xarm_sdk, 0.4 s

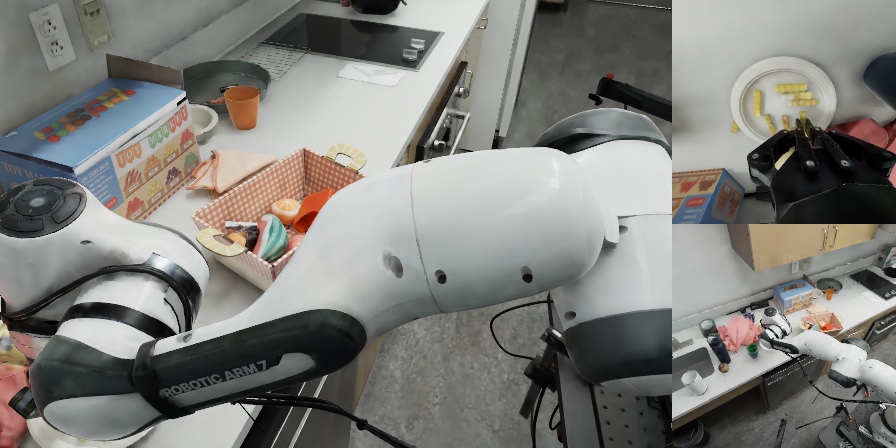R 836 167 235, 28 -5 -96, 29 95 4, 12. Camera 446 450 819, 16 -75 -65, -98 -21 0
arm.set_servo_cartesian([836.4, 167.1, 235.4, 177.6, 16.6, 162.2])
arm.set_gripper_position(112)

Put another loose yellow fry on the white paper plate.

arm.set_servo_cartesian([846.2, 165.9, 218.7, 176.6, 16.9, 163.3])
arm.set_gripper_position(25)
